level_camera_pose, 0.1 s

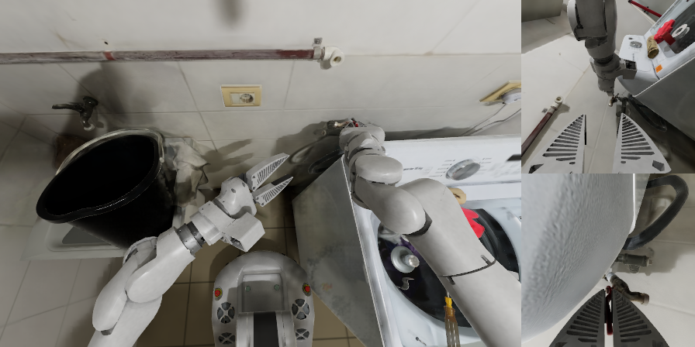R 316 489 359, 32 54 78, -94 31 17, 10. L 64 409 171, 75 17 64, 24 82 -51, 56. Camera 560, 1 93 36, 100 -1 0
R579622340532554578406531517010 L516602293575517564524582449056

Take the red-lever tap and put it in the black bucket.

R580623340533554577406528521000 L516602293575517564524582449058
